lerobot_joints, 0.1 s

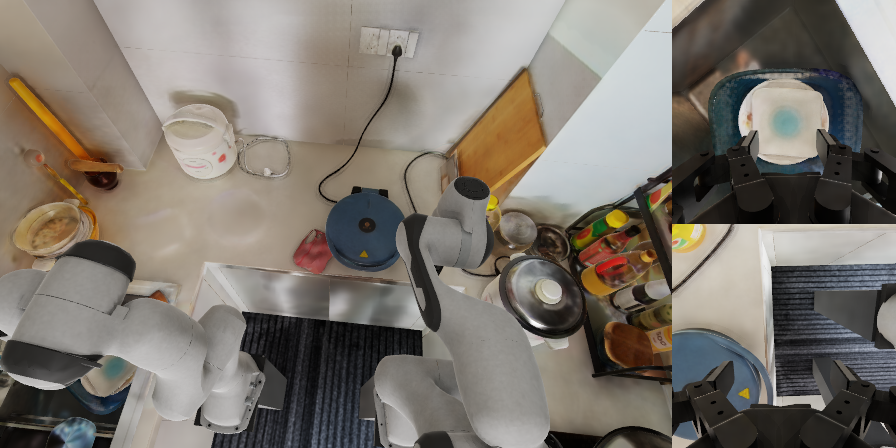R joints -1 -41 -1 -154 0 112 45, 322 -265 507, -3 2 -100, -100 2 3, 85. L joints 70 5 15 -153 -9 160 81, 39 691 284, 4 6 -100, -55 -83 -7, 52. Camera -93 -34 1405, 48 3 -88, 10 -99 2
{"right_j1.pos": -0.6, "right_j2.pos": -40.6, "right_j3.pos": -0.9, "right_j4.pos": -154.1, "right_j5.pos": 0.4, "right_j6.pos": 111.8, "right_j7.pos": 44.7, "right_grip.pos": 100, "left_j1.pos": 69.6, "left_j2.pos": 4.6, "left_j3.pos": 14.6, "left_j4.pos": -152.8, "left_j5.pos": -9.3, "left_j6.pos": 160.4, "left_j7.pos": 81.3, "left_grip.pos": 61}

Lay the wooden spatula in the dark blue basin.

{"right_j1.pos": -0.6, "right_j2.pos": -40.6, "right_j3.pos": -0.9, "right_j4.pos": -154.1, "right_j5.pos": 0.4, "right_j6.pos": 111.8, "right_j7.pos": 44.7, "right_grip.pos": 100, "left_j1.pos": 69.3, "left_j2.pos": 4.5, "left_j3.pos": 14.6, "left_j4.pos": -153.1, "left_j5.pos": -9.1, "left_j6.pos": 160.6, "left_j7.pos": 79.8, "left_grip.pos": 61}
